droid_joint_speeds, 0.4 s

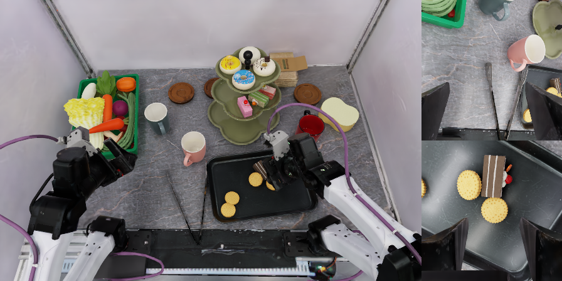R joints 23 53 31 -30 -9 -12, 205 -193 93, 49 39 -78, 62 -79 -1, 64. L joints -9 26 47 -55 -3 -34, 176 267 230, 83 -8 -55, 22 -87 45, 92. Camera -167 -26 940, 50 5 -86, 2 -100 -5

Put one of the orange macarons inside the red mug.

[0.05, 0.14, -0.36, 0.56, 0.02, 0.04, 0.31, 0.00, 0.00, 0.00, 0.00, 0.00, 0.00, 0.01]
